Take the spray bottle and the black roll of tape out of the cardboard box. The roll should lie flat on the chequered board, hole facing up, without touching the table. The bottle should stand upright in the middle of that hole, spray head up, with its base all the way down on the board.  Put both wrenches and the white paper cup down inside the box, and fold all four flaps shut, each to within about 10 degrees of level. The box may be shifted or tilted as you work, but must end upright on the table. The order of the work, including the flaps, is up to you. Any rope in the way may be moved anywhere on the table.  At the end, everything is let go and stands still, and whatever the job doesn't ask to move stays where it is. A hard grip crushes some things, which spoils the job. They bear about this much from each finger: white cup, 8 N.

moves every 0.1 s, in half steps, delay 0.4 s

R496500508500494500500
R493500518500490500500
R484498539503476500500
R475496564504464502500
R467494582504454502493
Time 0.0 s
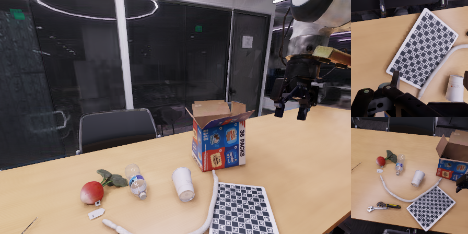C517 R582543365484597482407480471089e618453262

R465494596504448502493
R464496602503446500491
R465496606503446500500
R465496606503446500495
R465494604501444502500
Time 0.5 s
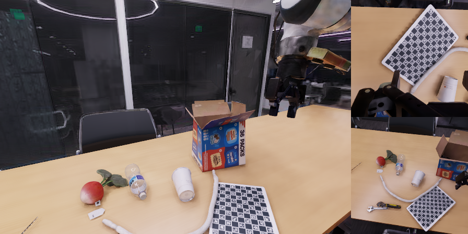C517 R578543371486597482414479454084e615451269

R464492602501444502494
R464490599501444502500
R464488595501444502494
R464488595500444503500
R462488593498444501495
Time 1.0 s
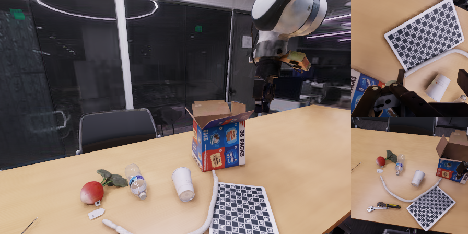C517 R572543388492598482434481427076e608450286

R462488593498444501500
R459488596500444503494
R459488596500446503500
R456490595500446503494
R456492595500444503500
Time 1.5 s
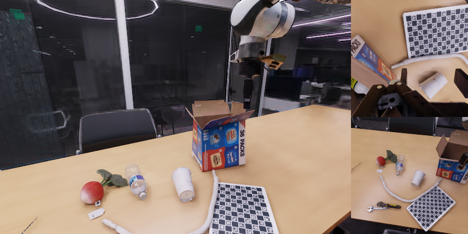C517 R566543405497599484464484408068e599454301

R456498598500444503500
R457504600500446503500
R470504577500462503500
R474510575498464501500
R476512571498464501500
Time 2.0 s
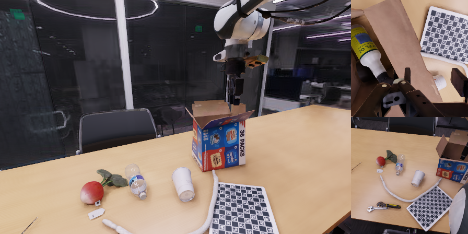C517 R559542421502599487498487401061e591460315

R476510568500464503500
R483506550498476501500
R486504545498480501500
R487502540498480501500
R488500537498482501500
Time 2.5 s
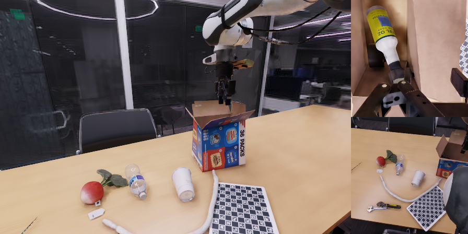C517 R554545433504599489522488403060e586468326

R490500533498484501500
R493500530498486501500
R493500528498486501500
R494498525498488501500
R495498524498488501500
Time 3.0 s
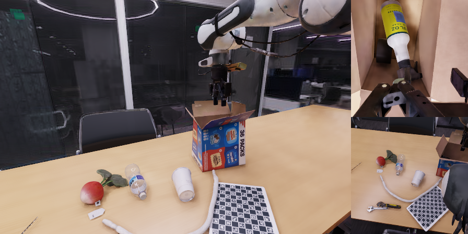C517 R550548441505599490536489407060e583476334

R494498522498488501500
R498496517498492501500
R498494511
R500492507
R502490503
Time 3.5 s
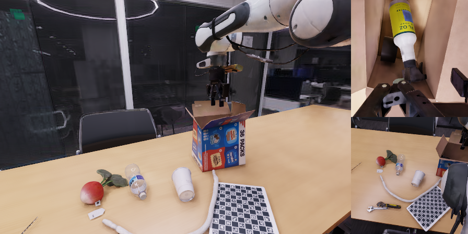C517 R549550445505599491542490410060e582480338

R502490503
R502492503
R502496503
hold
hold
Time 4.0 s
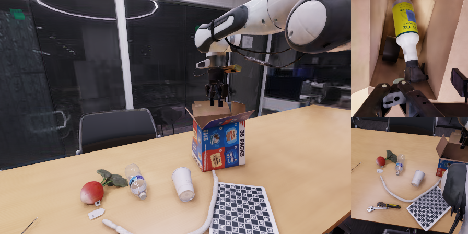C517 R548550447505599491544490411060e582482339

hold
hold
hold
hold
hold
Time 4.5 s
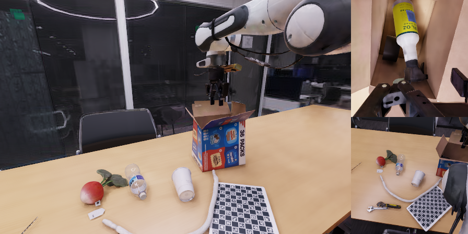C517 R548549447504599490545489411060e582484340

R495514496
R489528496
R480554493
R472578493
R468590494
R470598493
R472598493
R477598492504504499500
R486570495504504499500
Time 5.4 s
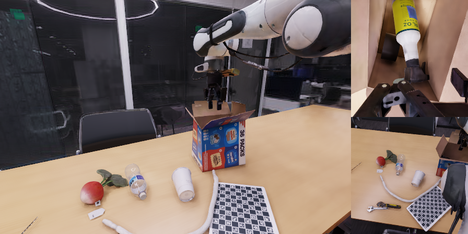C517 R546556446504599489546488412060e581485341

R491570494504504499500
R495576496504506499500
R495584496504506499500
R495572496504506499500
R495568496504506499500
